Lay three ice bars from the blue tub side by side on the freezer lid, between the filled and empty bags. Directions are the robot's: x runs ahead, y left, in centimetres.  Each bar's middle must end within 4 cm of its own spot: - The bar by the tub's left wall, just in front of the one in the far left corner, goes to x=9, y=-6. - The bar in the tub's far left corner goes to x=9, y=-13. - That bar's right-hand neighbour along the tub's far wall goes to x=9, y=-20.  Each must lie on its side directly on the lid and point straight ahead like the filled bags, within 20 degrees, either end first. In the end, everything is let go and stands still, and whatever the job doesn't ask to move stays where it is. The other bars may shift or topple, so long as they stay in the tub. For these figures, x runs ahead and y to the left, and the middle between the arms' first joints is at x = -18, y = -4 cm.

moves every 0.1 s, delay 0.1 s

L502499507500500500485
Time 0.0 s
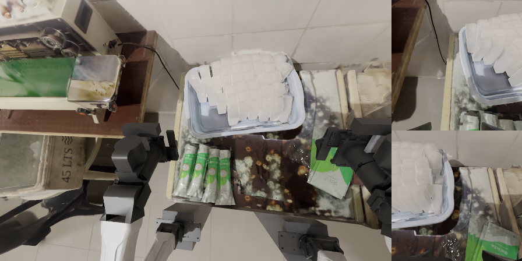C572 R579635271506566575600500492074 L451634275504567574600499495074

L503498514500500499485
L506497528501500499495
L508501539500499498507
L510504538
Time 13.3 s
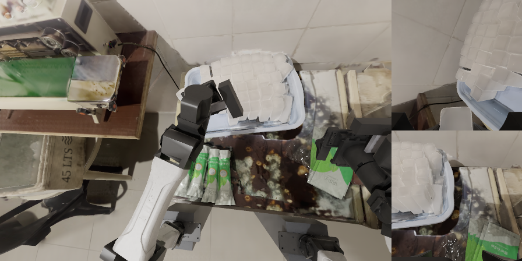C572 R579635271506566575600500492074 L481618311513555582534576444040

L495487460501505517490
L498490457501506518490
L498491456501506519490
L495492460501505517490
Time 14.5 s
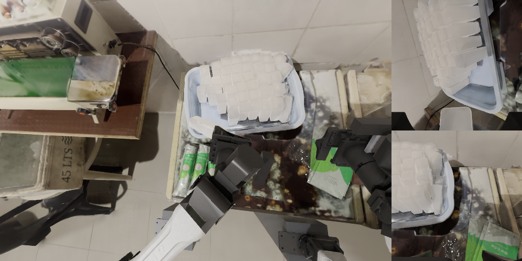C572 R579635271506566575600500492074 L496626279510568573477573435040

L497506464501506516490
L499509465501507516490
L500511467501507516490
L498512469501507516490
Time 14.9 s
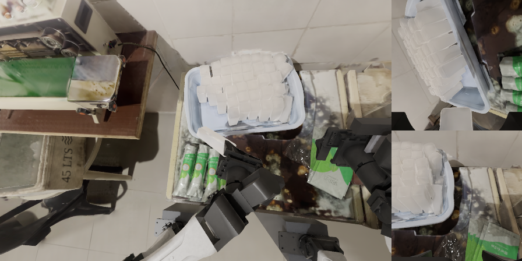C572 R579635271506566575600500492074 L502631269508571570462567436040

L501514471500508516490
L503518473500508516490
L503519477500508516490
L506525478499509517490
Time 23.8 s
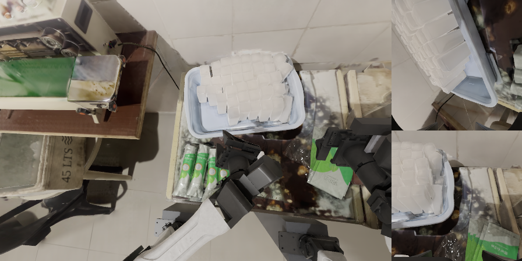C572 R579635271506566575600500492074 L497633280494564576466571438055

L494508534505490481500
L496510537505490479500
L500512531503493483500
L499513537504492481500
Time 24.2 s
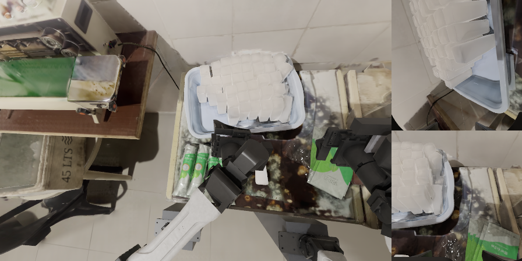C572 R579635271506566575600500492074 L491632289493560580486578440055

L502512541504491479500
L500510548505489475500
L498506553507487473500
L499504553508487471500
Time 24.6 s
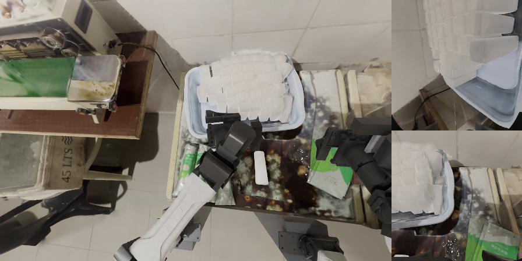C572 R579635271506566575600500492074 L486635300492558581508581442055

L502504553508488471500
L503506553507489471500
L503507553506489471500
L503510553506489471500
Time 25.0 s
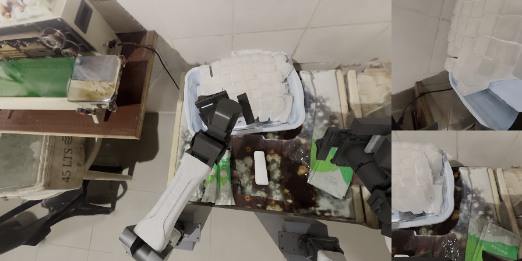C572 R579635271506566575600500492074 L483634313492554584536580452055

L503512552505489471500
L504515552505489471500
L505517552504489470500
L505518551504489470500
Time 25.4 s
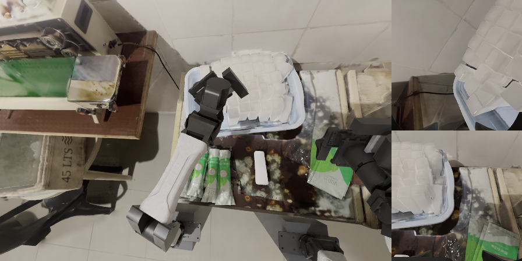C572 R579635271506566575600500492074 L481635325492552585559572462055

L506520550504489470500
L506523546502489471500
L506526541501490472500
L506526528499493479500
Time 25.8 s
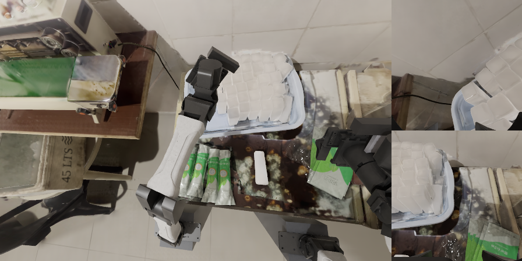C572 R579635271506566575600500492074 L480636340493547588580555477055

L505529522497494480500
L505530520496494480500
L505529519497494482500
L503531517496494482500
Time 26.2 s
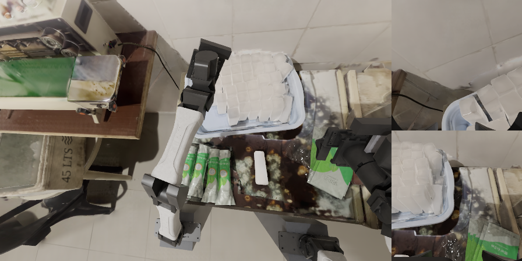C572 R579635271506566575600500492074 L481638347494545589592536487055

L502532514495494483500
L503530513496495484500
L502529511496496487500
L502529510496496486500
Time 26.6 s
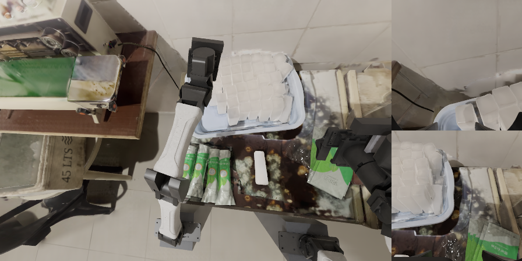C572 R579635271506566575600500492074 L481641350494546589597523495055

L503529511496495484500
L502529511496495485500
L502528509496496486500
L501528507496497488500
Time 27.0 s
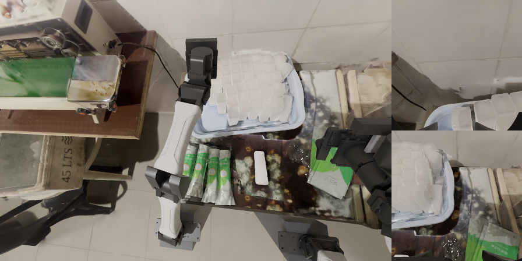C572 R579635271506566575600500492074 L481642352494546589599510501055

L502526506496498491500
L502525505496500494500
L502525505496501497500
L501525505496502498500
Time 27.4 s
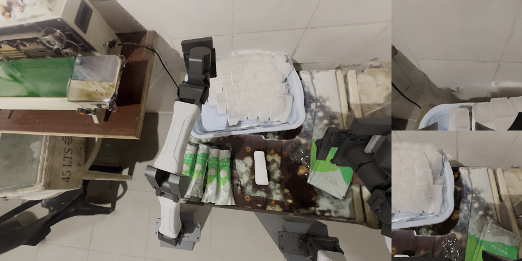C572 R579635271506566575600500492074 L482643352494546589600504504055

L501525505496502498500
L501525505496502499500
L500523504496502499500
L500518503497501499500
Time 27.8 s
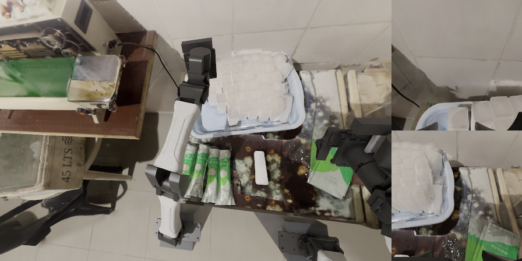C572 R579635271506566575600500492074 L482647352496548587600503503055

L500507502
hold
L501497500
L501497500
